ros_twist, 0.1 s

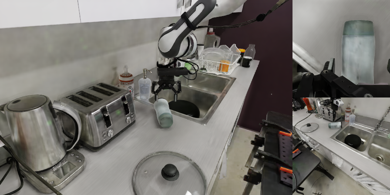R 619 -79 285, -15 18 -97, 79 61 0, 87. Camera 296 624 703, 47 -75 -46, -84 -54 2

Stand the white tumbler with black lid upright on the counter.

twist: {linear: {x: 0.000, y: 0.000, z: 0.000}, angular: {x: 0.00, y: 0.00, z: 0.00}}
gripper: {position: 0.088}
